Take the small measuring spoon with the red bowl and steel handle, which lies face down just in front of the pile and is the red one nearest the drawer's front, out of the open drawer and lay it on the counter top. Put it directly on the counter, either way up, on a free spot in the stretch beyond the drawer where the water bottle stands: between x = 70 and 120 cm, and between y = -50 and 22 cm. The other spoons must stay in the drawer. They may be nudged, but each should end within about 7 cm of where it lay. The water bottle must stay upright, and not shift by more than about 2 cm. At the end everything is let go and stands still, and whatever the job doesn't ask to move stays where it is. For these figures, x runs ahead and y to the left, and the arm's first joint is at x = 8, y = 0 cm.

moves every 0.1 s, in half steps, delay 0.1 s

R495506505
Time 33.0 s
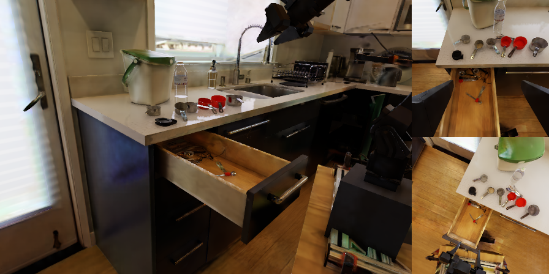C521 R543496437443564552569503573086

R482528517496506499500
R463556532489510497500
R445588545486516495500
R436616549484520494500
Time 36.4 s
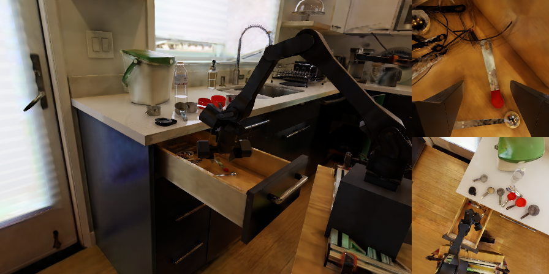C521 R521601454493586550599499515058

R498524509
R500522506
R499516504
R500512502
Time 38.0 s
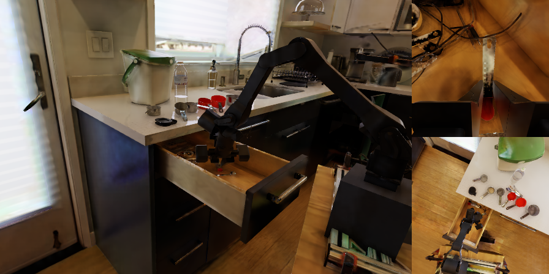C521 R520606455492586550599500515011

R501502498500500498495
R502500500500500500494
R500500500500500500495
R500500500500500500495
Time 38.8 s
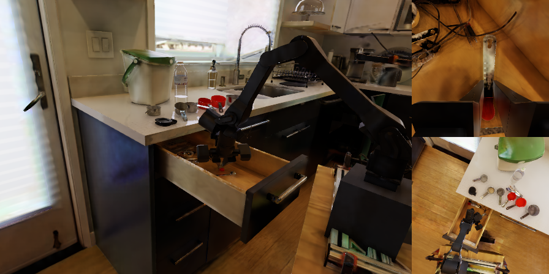C521 R521604454493587549599498516010

R500492484
R499494486
R497492486
R499492488
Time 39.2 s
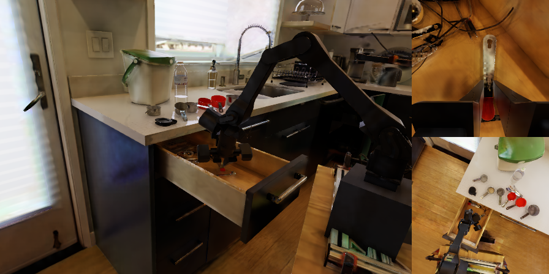C521 R522603450494587549599498516009

R497494488
R497494495
R499484494
R498474490
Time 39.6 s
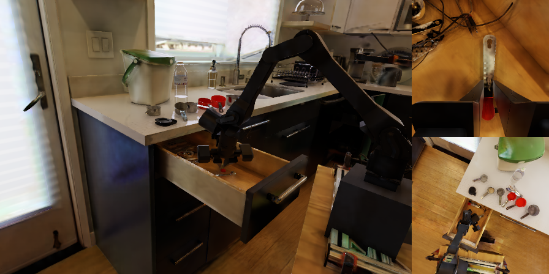C521 R522602449494587550599498516009

R499468488
R498478492
R498490499
R496496501
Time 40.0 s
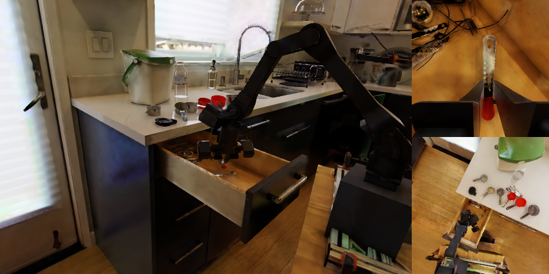C521 R522598447493587550599499516009

R496496501
R496496501
R496496501
R496496501
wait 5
R488478501500494500500
R457422502502480501500
R432354498505462503500
R427316489507452502500
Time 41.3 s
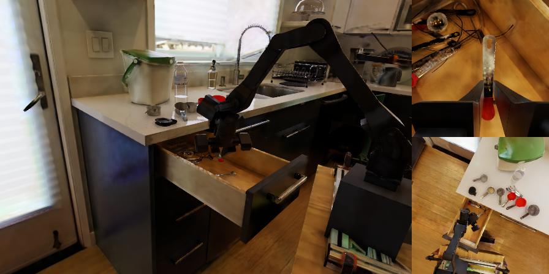C521 R512579447483585549595500532009

R446322481509456502500
R470376481506468500500
R489448488502486500500
R500494498
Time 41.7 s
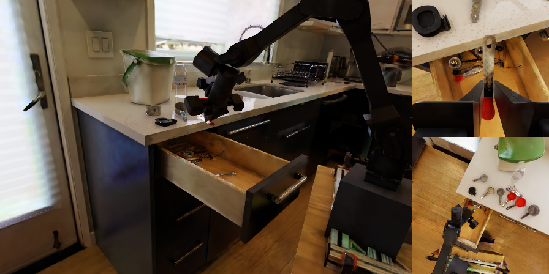C521 R505558445473583548587500549009

hold
hold
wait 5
R497500503
R479496514502496501500
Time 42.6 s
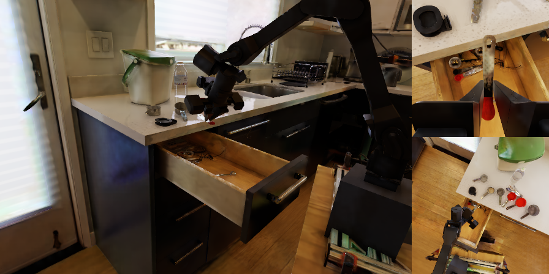C521 R505559445474584548587500549009

R460492531505494503500
R443490545505492505500
R432488556506490507500
R429490563508488506500
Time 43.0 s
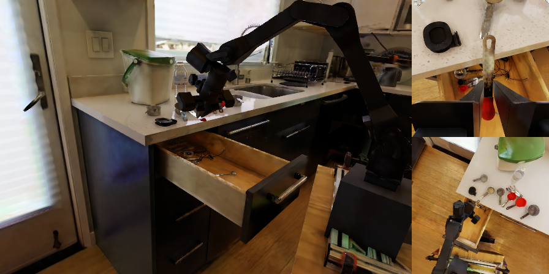C521 R492557455467581549584501554009

R428492567510488508500
R432492566510488508500
R439496563510490506500
R450498558512490505500
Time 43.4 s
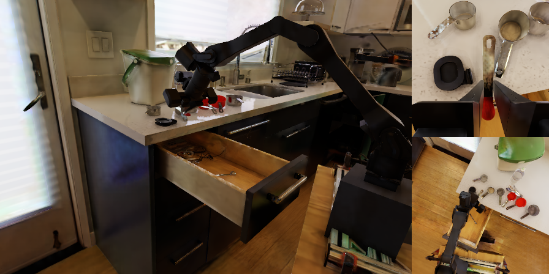C521 R479557468460576551580501560009

R460500547509490504500
R472502536507492502500
R483500521505496503500
R494498508
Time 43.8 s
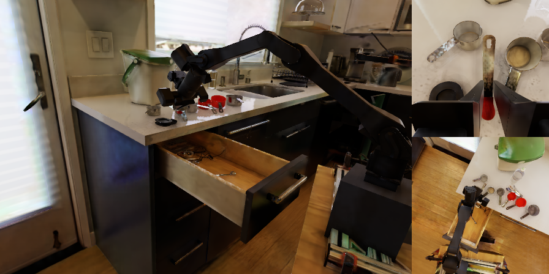C521 R474557474456573553577500564009

hold
hold
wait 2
R497516503
R490546511
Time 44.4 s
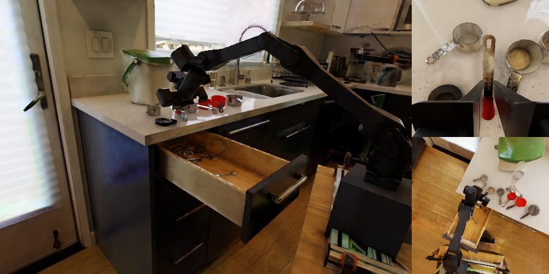C521 R474558474456573553577500564009

R489556515
R494536508
R499506504
R500496500
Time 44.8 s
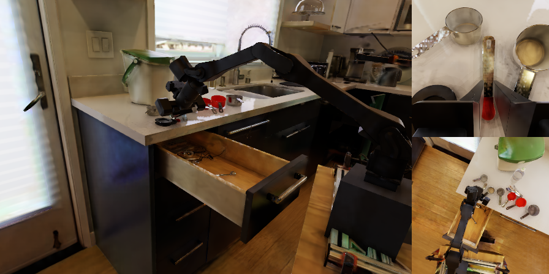C521 R473566476456573553577500564009

hold
hold
hold
hold
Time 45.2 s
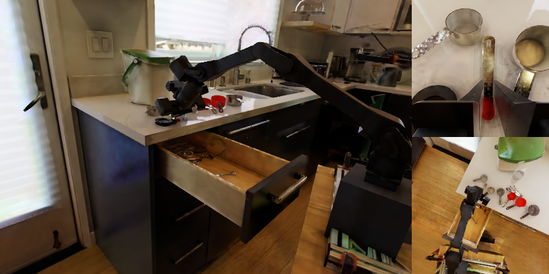C521 R473566476456573553577500564009

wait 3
R498498500500500500515
R500500500500500500515
R500500500500500500510
R502504500
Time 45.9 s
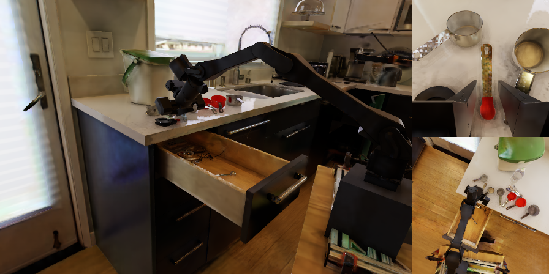C521 R473565476456573553577500564024

hold
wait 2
R503488497
R506478492
R508472490
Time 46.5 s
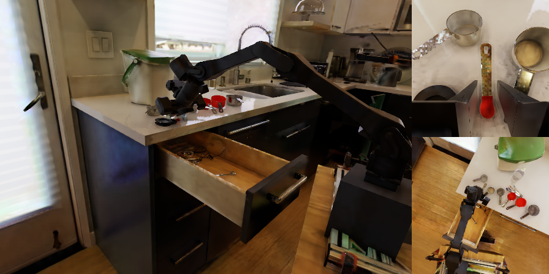C521 R473564475456573553577500564024

R506476492
R505478488
R509478485
R511474485
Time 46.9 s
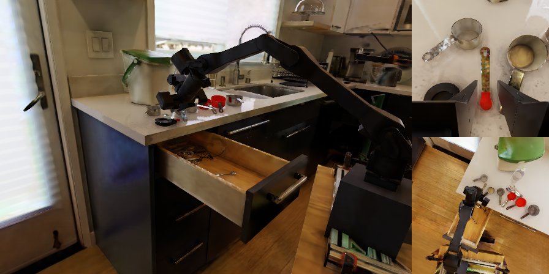C521 R475559473456573553576500564024

R511480487
R511480487
R513480486
R513478484
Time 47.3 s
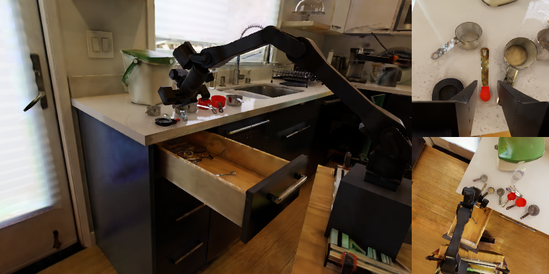C521 R477554470456573553576500564024

R511482485
R506490492
R501498496
hold
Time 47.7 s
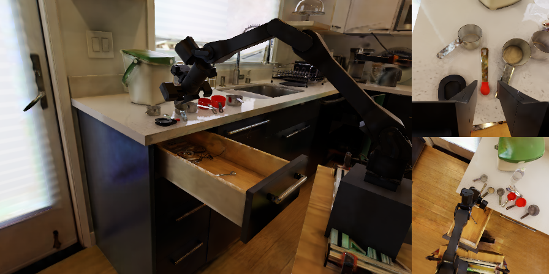C521 R478551469456572553576500564024

hold
hold
hold
hold
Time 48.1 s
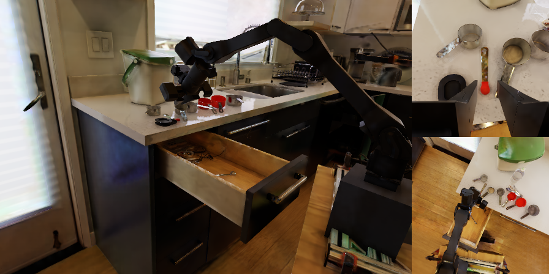C521 R478552469456573553577500564024

hold
hold
hold
hold
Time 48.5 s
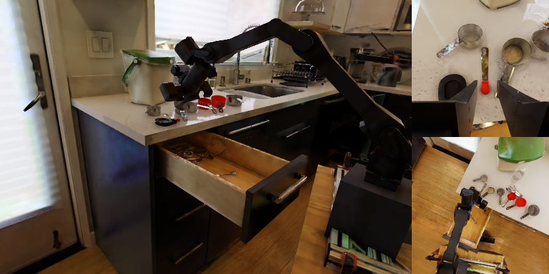C521 R478552469456573553576500564024

hold
hold
hold
hold
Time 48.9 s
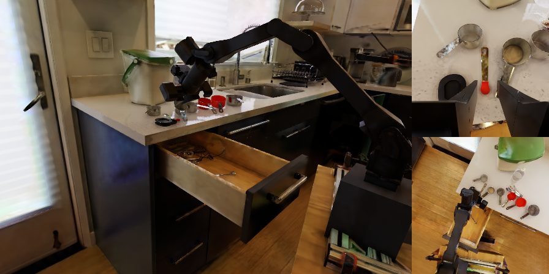C521 R478552469456573553577500564024

done
